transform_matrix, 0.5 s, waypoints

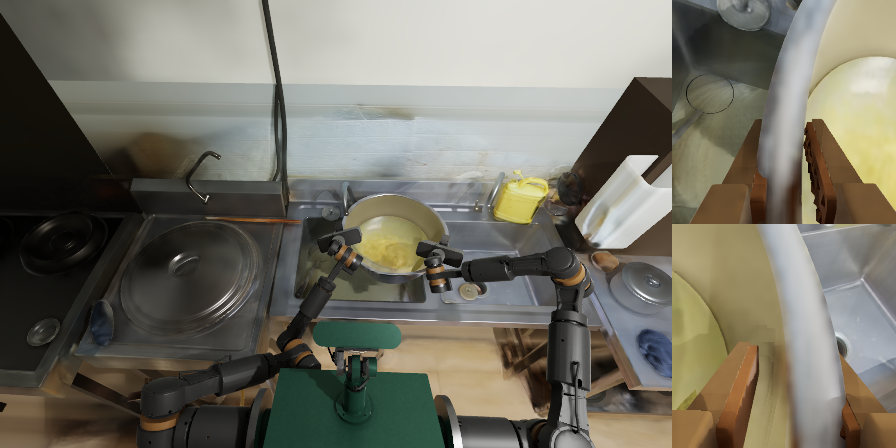R 610 -332 398, 64 -38 -66, -41 -90 12, 19. L 661 29 400, 72 -9 -68, 15 -95 29, 12. Camera -107 23 1381, 64 3 -77, 4 -100 -1
right matrix: 0.644 -0.413 0.644 0.610 -0.200 -0.903 -0.379 -0.332 0.739 0.115 -0.664 0.398; gripper: 0.019
left matrix: 0.674 0.151 0.723 0.661 0.313 -0.945 -0.094 0.029 0.669 0.289 -0.685 0.400; gripper: 0.012

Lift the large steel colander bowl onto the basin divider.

right matrix: 0.644 -0.379 0.665 0.647 -0.180 -0.920 -0.349 -0.439 0.744 0.105 -0.660 0.402; gripper: 0.000
left matrix: 0.614 0.165 0.772 0.681 0.539 -0.802 -0.257 -0.078 0.577 0.574 -0.581 0.403; gripper: 0.000
